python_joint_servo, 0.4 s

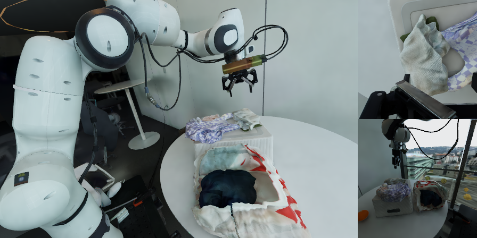R joints 9 28 -3 -78 2 118 -41, 746 87 337, 19 3 -98, -71 70 -12, 85. Camera 190 -397 564, 37 84 -39, 86 -47 -20
arm.servo_j([0.155, 0.487, -0.056, -1.370, 0.042, 2.055, -0.721])
arm.gripper.move(0.085)

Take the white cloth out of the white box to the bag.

arm.servo_j([0.158, 0.619, -0.051, -1.180, 0.035, 1.997, -0.736])
